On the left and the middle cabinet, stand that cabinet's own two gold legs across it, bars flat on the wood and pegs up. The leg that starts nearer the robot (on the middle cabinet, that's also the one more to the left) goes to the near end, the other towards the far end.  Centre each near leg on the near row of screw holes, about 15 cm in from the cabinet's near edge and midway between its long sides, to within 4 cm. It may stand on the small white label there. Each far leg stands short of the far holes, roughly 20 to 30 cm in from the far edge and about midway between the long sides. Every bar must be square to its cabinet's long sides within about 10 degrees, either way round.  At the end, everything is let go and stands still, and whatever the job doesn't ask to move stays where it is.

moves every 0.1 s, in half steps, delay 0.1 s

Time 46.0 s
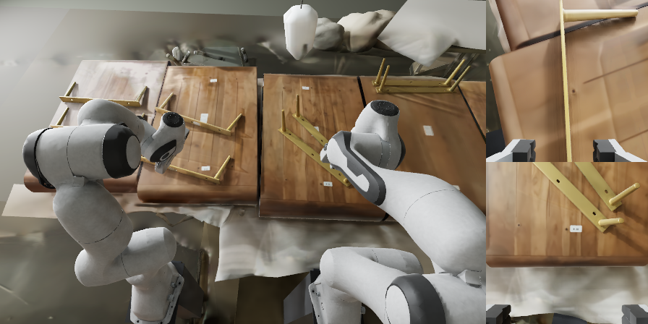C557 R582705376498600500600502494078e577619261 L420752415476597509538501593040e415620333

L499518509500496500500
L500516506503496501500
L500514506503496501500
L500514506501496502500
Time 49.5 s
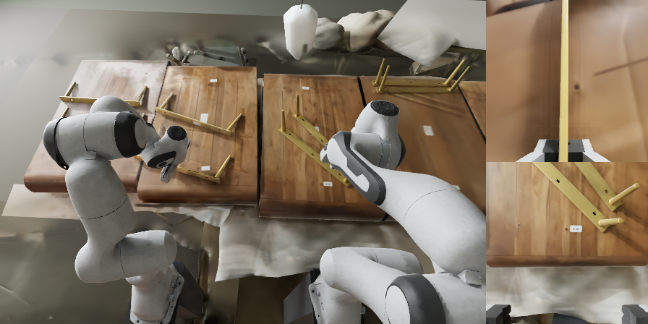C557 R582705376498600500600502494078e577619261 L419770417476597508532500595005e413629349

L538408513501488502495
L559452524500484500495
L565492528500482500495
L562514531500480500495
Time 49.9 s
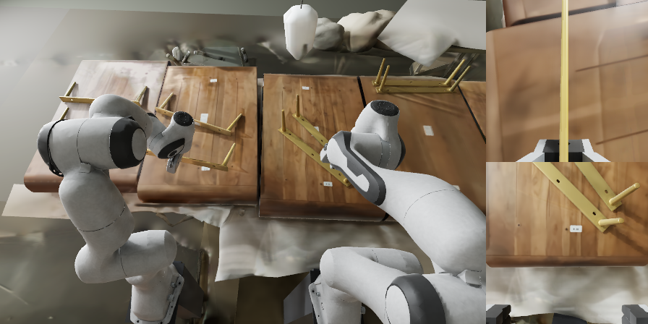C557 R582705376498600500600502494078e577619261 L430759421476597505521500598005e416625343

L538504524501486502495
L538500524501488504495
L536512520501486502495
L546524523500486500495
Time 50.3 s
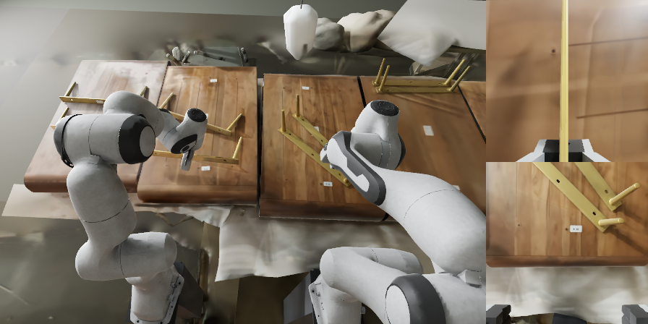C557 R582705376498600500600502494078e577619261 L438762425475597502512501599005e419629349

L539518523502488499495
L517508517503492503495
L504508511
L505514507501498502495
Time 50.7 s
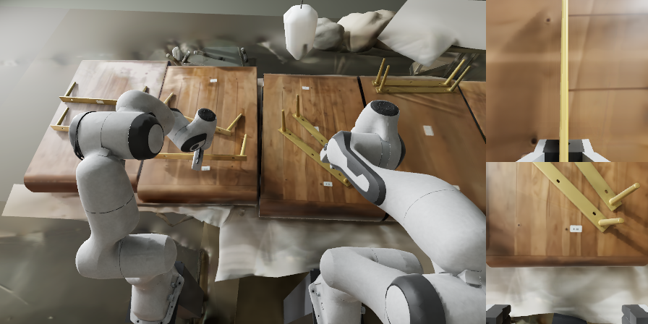C557 R582705376498600500600502494078e577619261 L445767428475597501505501600005e421634355

L505512507
L501502508
L499498507
L498502505
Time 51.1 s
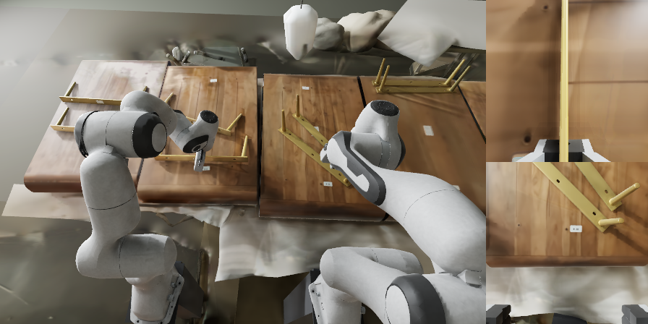C557 R582705376498600500600502494078e577619261 L446771428475597500504502600005e422636358

L497502503
L497504503
L497508503
L497506503
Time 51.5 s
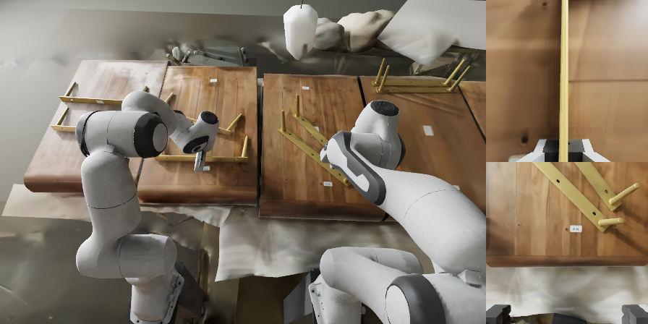C557 R582705376498600500600502494078e577619261 L446772429475597500504501600005e423637358

L497502503
L497502503
L497502503
L497502503
L497502503
L497502503
L497502503
L497502503501500502521
L497502503501500502521
L497502503503500501519
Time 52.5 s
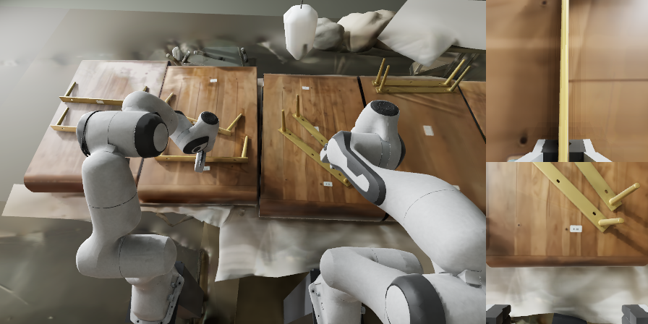C557 R582705376498600500600502494078e577619261 L447773429474597500504501600026e423637359

L495502498
L497500497
hold
hold
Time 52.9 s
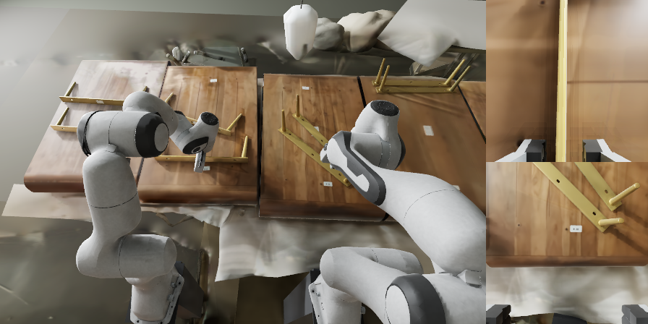C557 R582705376498600500600502494078e577619261 L446773429474597501504500600025e423637359

hold
L499470498
L500440500
L482432509497514497500
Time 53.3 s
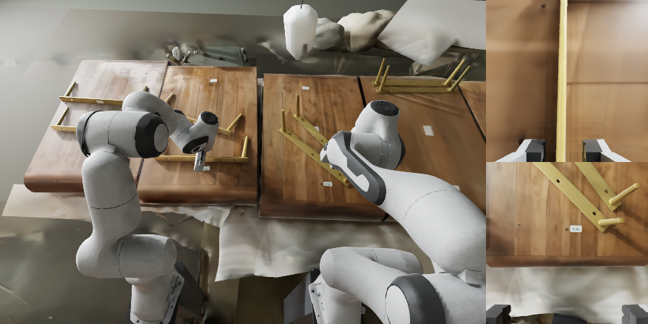C557 R582705376498600500600502494078e577619261 L446770429474597502504499600025e423636357

L467450520494528496500
L451488528493534492500
L452502532494536491500
L459508532494538491506
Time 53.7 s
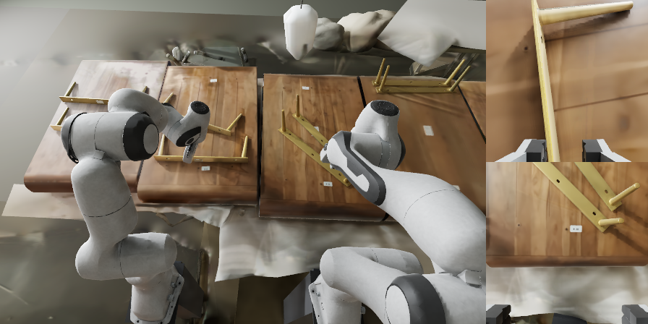C557 R582705376498600500600502494078e577619261 L439761433477597503524502597025e418631353

L458508534495538493506
L456504535495538493506
L456504535495538493500
L455504533494538491500
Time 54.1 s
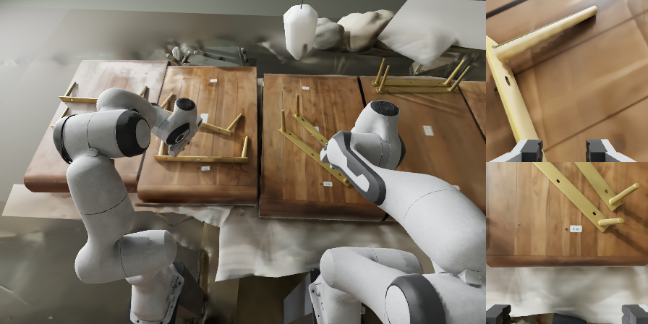C557 R582705376498600500600502494078e577619261 L428762441483598506553504584031e411634355

L455506533494538491500
L455504533494538491505
L456504535495538493505
L458504534494538491505
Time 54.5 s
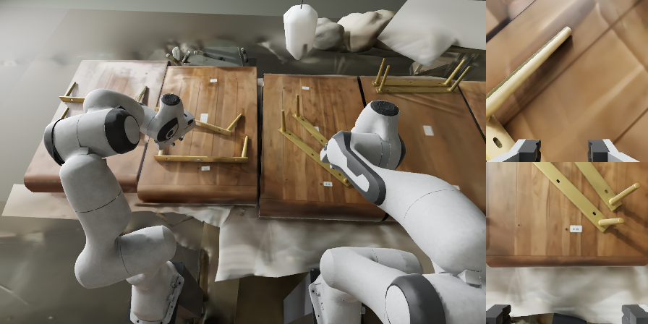C557 R582705376498600500600502494078e577619261 L419763446489599506573504568034e404637357

L455504533494538491500
L455504533494538491505
L455504533495538493500
L458504534495538493500
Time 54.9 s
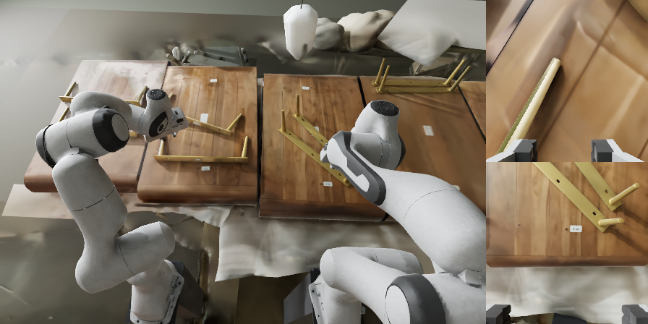C557 R582705376498600500600502494078e577619261 L410764453495600505589502545038e396641359

L456502535494538491500
L472502522496522495500
L481512516496518495500
L488520513497522497500
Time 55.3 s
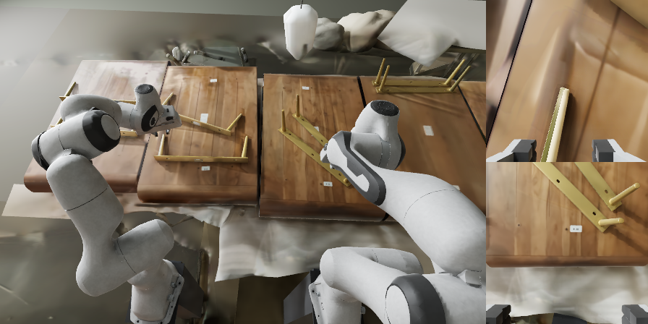C557 R582705376498600500600502494078e577619261 L402764458499600503597500524039e389647361

L480524519498520494500
L478516515499512496500
L492514507499510498500
L499512507499508498500
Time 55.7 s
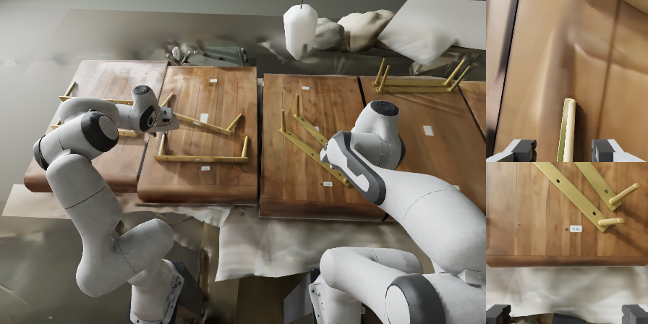C557 R582705376498600500600502494078e577619261 L399768460502600501599498512039e386651363

L498516505499506498500
L491516506499506498500
L493512505
L496512506499504498500
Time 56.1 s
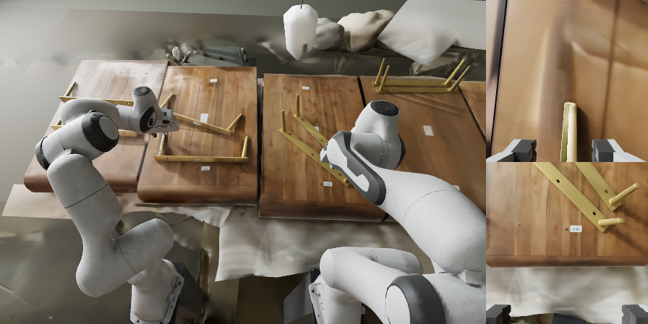C557 R582705376498600500600502494078e577619261 L398771461502600501600498508039e386654364

L496512506499506498500
L496508506
L497502503
hold
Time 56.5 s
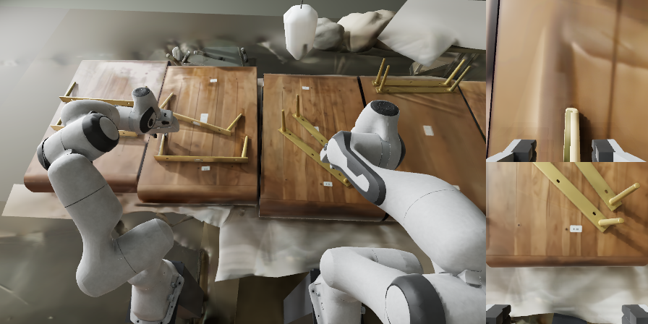C557 R582705376498600500600502494078e577619261 L398773462503600500600497505039e385656365

hold
L501504502
L503510501
L505514502
L506514504
L507512506501500502500
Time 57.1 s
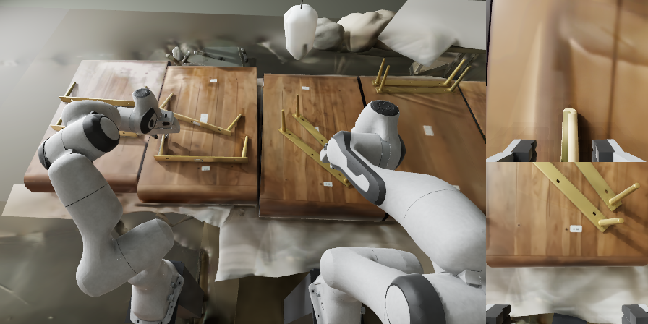C557 R582705376498600500600502494078e577619261 L399775462503600500600497505039e385657365

L504514505
L504512505
L500508504
L497504503
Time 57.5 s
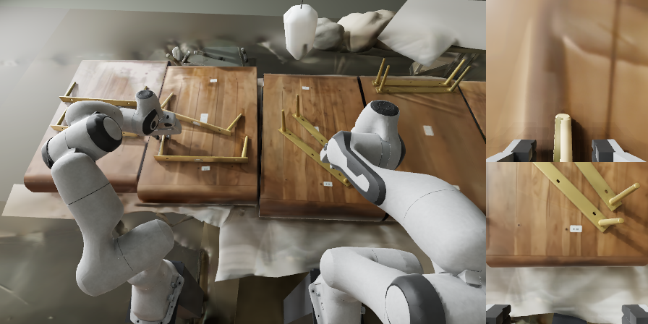C557 R582705376498600500600502494078e577619261 L399777462503600500600497505039e386658366

L499506503
L500508500
L501508502
L499506503
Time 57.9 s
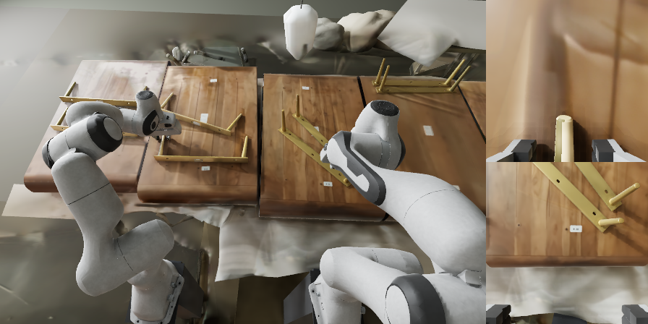C557 R582705376498600500600502494078e577619261 L399778462503600500600497505039e386659367

L499506503
L499506503
L501506502
L500500500
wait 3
L500500500500500500460
